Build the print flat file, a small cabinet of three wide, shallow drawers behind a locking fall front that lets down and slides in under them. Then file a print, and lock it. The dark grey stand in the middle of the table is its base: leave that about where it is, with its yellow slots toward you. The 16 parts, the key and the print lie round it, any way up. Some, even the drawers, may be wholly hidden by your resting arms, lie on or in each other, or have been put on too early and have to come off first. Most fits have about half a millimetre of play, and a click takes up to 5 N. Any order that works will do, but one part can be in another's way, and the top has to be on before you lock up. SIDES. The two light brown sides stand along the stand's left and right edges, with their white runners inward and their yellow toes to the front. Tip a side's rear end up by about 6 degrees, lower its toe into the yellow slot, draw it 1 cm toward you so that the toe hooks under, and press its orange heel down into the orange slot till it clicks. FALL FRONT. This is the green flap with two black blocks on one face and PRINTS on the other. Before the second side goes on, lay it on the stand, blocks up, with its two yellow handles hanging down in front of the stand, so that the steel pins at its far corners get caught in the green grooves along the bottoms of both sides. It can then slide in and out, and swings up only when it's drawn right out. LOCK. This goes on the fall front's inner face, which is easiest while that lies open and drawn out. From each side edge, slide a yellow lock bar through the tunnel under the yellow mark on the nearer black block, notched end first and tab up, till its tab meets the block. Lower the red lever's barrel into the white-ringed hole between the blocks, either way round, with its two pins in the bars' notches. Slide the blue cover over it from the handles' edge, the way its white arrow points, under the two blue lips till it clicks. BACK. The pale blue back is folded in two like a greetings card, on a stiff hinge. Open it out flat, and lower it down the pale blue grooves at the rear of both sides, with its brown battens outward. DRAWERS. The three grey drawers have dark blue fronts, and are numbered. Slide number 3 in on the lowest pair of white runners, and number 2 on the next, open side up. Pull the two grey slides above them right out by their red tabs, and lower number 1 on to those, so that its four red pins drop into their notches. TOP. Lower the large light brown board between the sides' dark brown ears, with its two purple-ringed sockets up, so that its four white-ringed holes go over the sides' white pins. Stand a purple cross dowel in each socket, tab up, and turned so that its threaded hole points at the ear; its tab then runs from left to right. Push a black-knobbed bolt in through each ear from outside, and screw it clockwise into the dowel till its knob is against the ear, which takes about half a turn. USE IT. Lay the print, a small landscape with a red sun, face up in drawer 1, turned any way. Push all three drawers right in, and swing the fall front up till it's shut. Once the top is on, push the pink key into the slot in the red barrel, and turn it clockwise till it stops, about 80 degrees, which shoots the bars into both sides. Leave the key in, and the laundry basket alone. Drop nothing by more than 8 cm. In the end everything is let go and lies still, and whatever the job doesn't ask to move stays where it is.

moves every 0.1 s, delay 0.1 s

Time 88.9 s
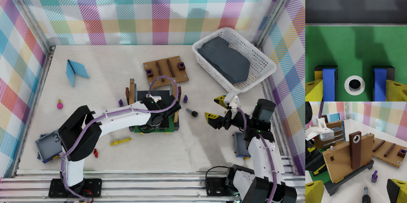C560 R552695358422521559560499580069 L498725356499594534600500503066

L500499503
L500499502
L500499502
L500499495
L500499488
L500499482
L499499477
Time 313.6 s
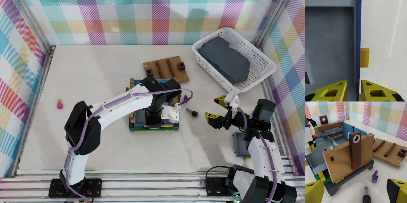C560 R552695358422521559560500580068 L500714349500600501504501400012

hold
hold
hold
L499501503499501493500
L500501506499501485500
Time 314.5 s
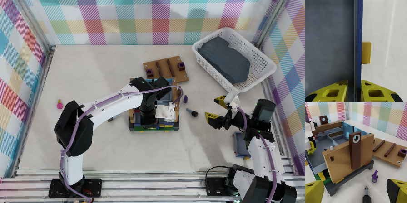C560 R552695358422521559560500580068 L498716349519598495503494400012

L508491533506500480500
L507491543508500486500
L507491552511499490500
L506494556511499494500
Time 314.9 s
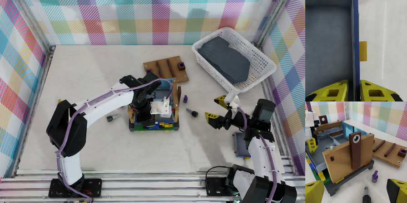C560 R552695358422521559560500580068 L498714356532595494503493400012

L506497542507500496500
L507498528505502497500
L505498520503502497500
L504497518502501498500
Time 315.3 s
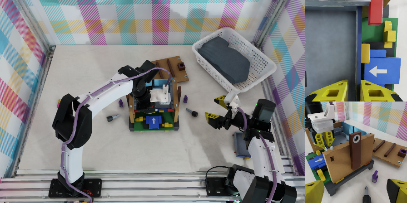C560 R552695358422521559560500580068 L499714367534594499503498400012

L503498513
L502499506
L502499500
L502499496
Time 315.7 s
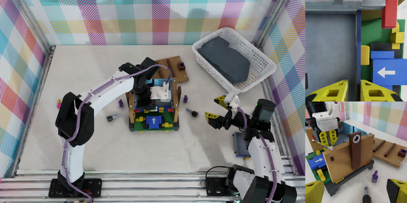C560 R552695358422521559560500580068 L499714369534594499503498400012

L502499496
L502499496
L502488498
L503479498501500497500
L502471499501500497500
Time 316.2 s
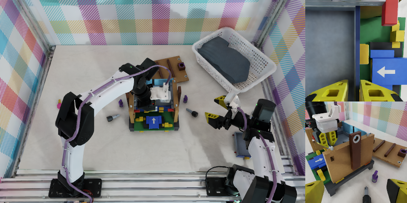C560 R552695358422521559560500580068 L499715369533594499503498400012

L503465499501500497500
L502470498
L502479496
L501486495
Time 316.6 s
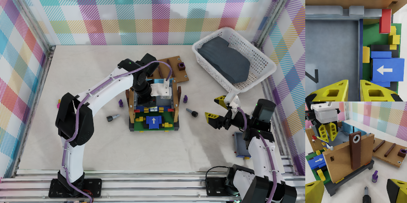C560 R552695358422521559560500580068 L500709370535594501503500400012

L500489493
L500488494
L500488495
L500488496
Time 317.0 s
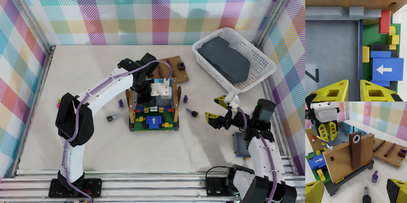C560 R552695358422521559560500580068 L500709369534594500503499400012

L501489497
L501491497
L502493498
L502496499
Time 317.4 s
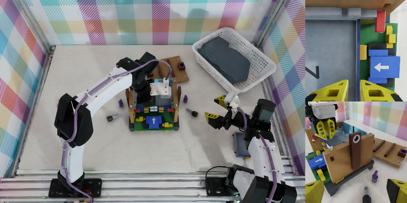C560 R552695358422521559560500580068 L499706369534594501503500400012

L502499499
hold
hold
hold
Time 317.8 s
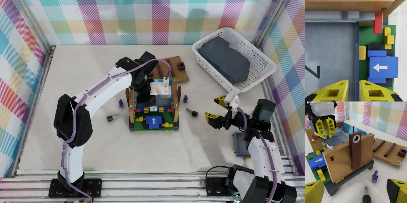C560 R552695358422521559560500580068 L500706369535594500503499400012

hold
L513495494500500502515
L525489489500500503515
L524491490500500504508
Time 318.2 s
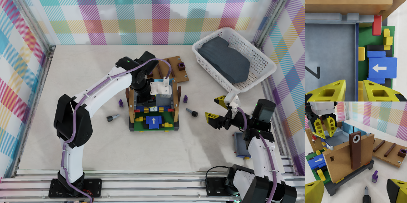C560 R552695358422521559560500580068 L502702368537593501503501400026

L526499487498499508500
L521511488496497513500
L516518492496497514500
L510526493496497513500
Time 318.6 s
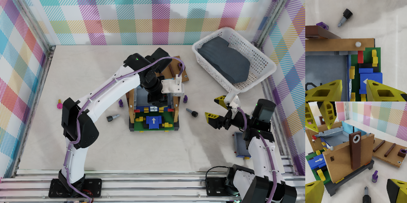C560 R552695358422521559560500580068 L514693363538592502500502400026

L504533494496497513500
L500540500497496512500
L500542504499497510500
L498540504499498509500
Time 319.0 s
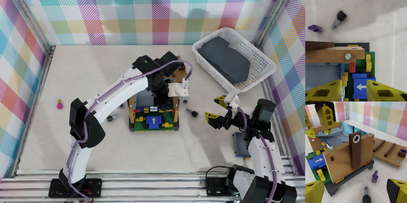C560 R552695358422521559560500580068 L515697360533594499502499400026

L498540506500498508500
L501535508502499505500
L503533509502499504500
L503530509503499504500
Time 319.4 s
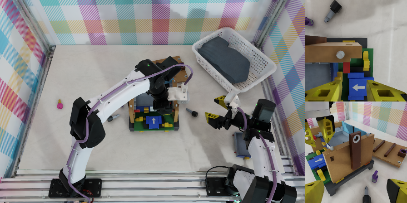C560 R552695358422521559560500580068 L514703359530595497502496400026

L504526510503499503500
L503527509503499504500
L502526508503499504500
L501525508503499504500
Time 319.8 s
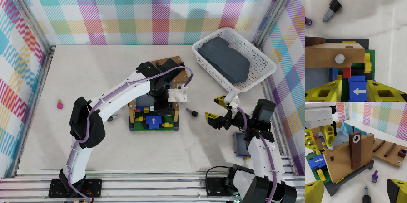C560 R552695358422521559560500580068 L514705360530595497502496400026

L501522507503499504500
L501519507503499504500
L501518507503499504500
L501518507502500504500
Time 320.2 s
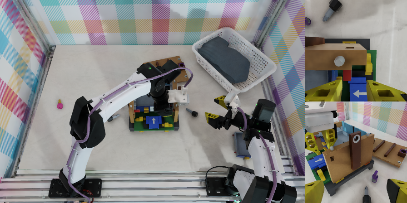C560 R552695358422521559560500580068 L514707360530595498503497400026

L501517505502500503500
L501515504501500503500
L500514502
L500508501
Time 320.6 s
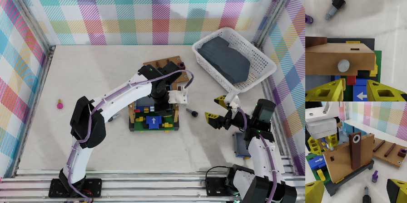C560 R552695358422521559560500580068 L515710361528596500503499400026

L500503500
hold
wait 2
L500501494
L500502489
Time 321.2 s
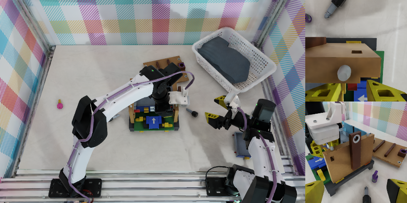C560 R552695358422521559560500580068 L515711361527596500503499400026

L500502481
L501495478
L501488470502499497500
L501483462502499496500
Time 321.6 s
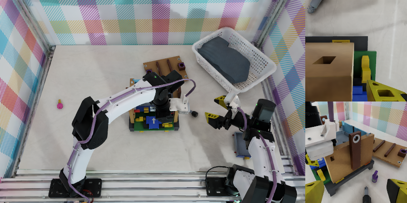C560 R552695358422521559560500580069 L514718355523597497502497400027

L502479457503499495500
L503477456503499495500
L504478464503498495500
L503478471503497494500
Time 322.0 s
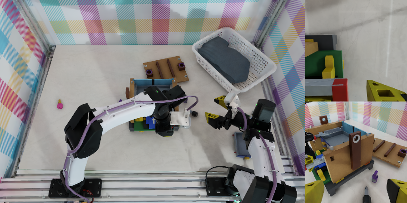C560 R552695358422521559560500580069 L514718340521598497500497400027

L503478480503497494500
L503478485502497494500
L503479487502498494500
L502479486502498494500
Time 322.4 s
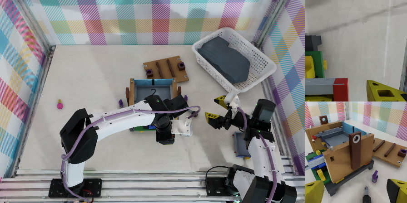C560 R552695358422521559560500580069 L515717334522598498502497400027

L502479489502499494500
L502479493502499494500
L501479498502499494500
L501479499502500494500
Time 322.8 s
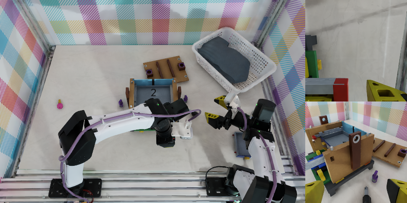C560 R552695358422521559560500580069 L515717332522598499503498400027

L501479500502500494500
L501479501502500495500
L501478502502500495500
L501478503502500494500
L501475504502500494500
L501472505502500495500
L502464504502500495500
L502456504502500495500
L487457510501501498500
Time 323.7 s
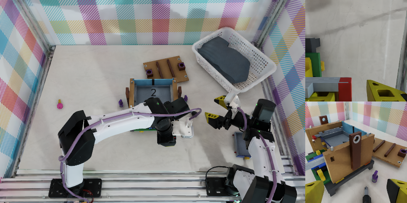C560 R552695358422521559560500580069 L517714333524597500503499400027

L470462517500501502500
L450470528500501506500
L436474535500501509500
L433475535500502510500
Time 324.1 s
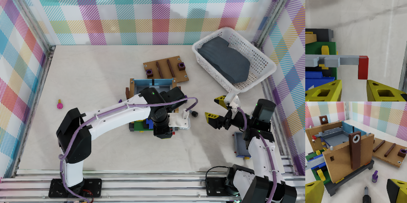C560 R552695358422521559560500580069 L507710342519598499505498400027

L434475533501503510500
L446476525501505509500
L454478519501505508500
L468481516501505505500
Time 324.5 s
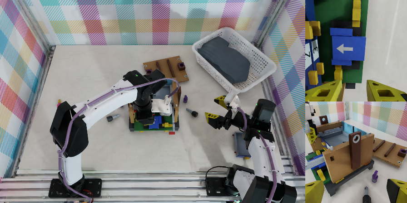C560 R552695358422521559560500580069 L491708354510599500507499400027

L477486515500505504500
L484492514500504503500
L488498513499503503500
L489505507498502503500
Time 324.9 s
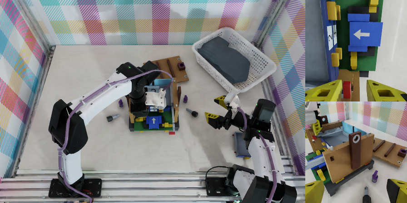C560 R552695358422521559560500580069 L488707359509600501504501400027

L491507503498502503500
L493508501
L494511500
L493510500
